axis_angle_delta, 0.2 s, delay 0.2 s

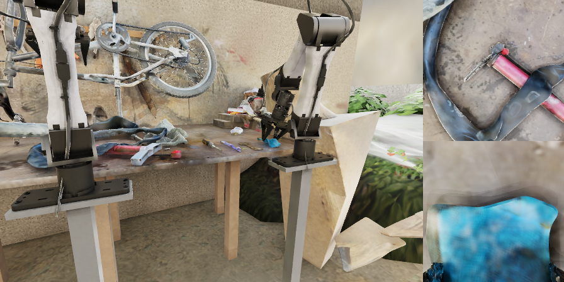R 216 -343 29, 22 21 -95, -2 -97 -22, 56. L 274 355 303, 48 -1 -88, 2 -100 2, 94. Camera -476 202 207, 90 -37 -22, -38 -93 0

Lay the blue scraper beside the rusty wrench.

right position: 0.4 0.3 0.1; rotation: 0.57 -0.67 0.47 2.1; gripper: 1.6
left position: 0.0 0.0 0.0
